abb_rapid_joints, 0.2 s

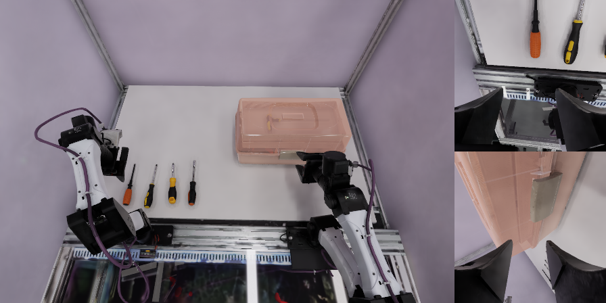R joints 10 30 33 -39 4 93, 224 -241 193, 81 6 -58, -58 -5 -82, 46. L joints 27 67 66 -78 1 28, 153 405 182, 18 9 -98, 1 -100 -9, 73. Camera -205 -8 944, 52 2 -85, 3 -100 -1
T_ROB_R: MoveAbsJ [9.8,30.3,33.3,-39.4,4.3,93.0], vmax, fine, tool0;
T_ROB_R: g_MoveTo 46.0;
T_ROB_L: MoveAbsJ [27.3,66.9,66.2,-77.7,1.1,27.7], vmax, fine, tool0;
T_ROB_L: g_MoveTo 72.6;

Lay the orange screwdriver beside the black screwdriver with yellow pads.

T_ROB_R: g_MoveTo 46.2;
T_ROB_L: MoveAbsJ [27.1,67.6,65.9,-77.6,0.5,27.7], vmax, fine, tool0;
T_ROB_L: g_MoveTo 74.0;
